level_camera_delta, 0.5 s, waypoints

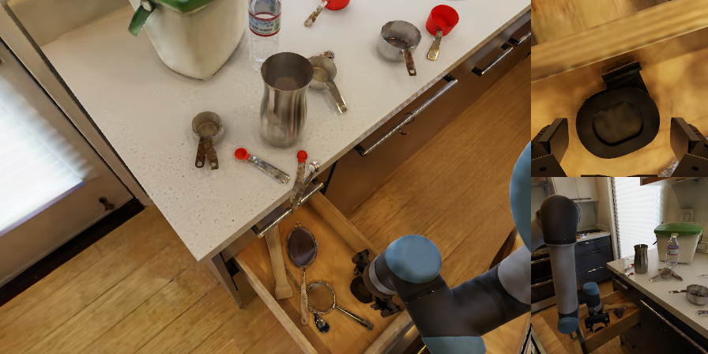R 237 821 132, 0 100 0, 39 0 -92, 71. Camera 552, 0 89 46, 100 0 0

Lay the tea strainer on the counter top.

R461481473500576500500
